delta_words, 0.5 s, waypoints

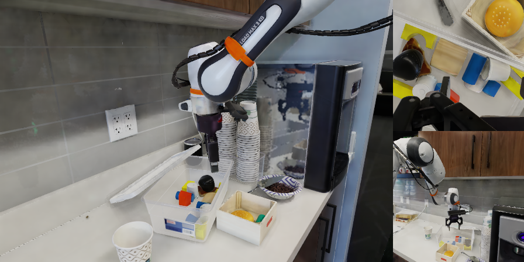R 39 319 694, 8 100 5, 4 4 -100, 78. Camera 488, -1 29 96, 100 3 0

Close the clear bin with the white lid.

R left 68 up 11 away 37 ccw 27 tipright 3 open 1
